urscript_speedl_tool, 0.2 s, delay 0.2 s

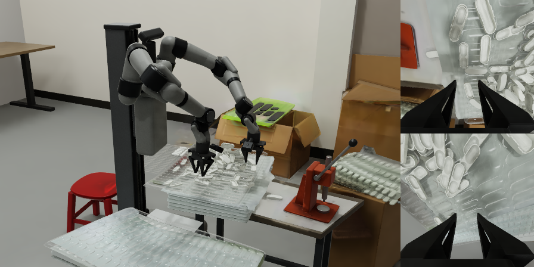R -2 747 1581, -11 99 -6, 69 3 -72, 41. L 226 755 1710, -5 99 -9, -93 -2 37, 44. Camera 899, 0 34 94, 100 0 0

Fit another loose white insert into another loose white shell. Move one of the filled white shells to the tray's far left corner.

speedl(in_tool([-0.091, -0.069, 0.024, -0.07, -0.10, -0.01]), a=5) # right
rq_move(135) # right
speedl(in_tool([0.095, -0.039, 0.017, -0.01, 0.07, 0.62]), a=5) # left
rq_move(128) # left
